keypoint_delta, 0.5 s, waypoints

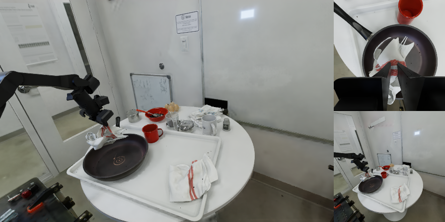R -343 349 667, 20 94 26, 81 -1 -59, 7. Camera 554, -6 43 90, 99 14 0

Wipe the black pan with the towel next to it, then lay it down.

R725528434549480517533481520
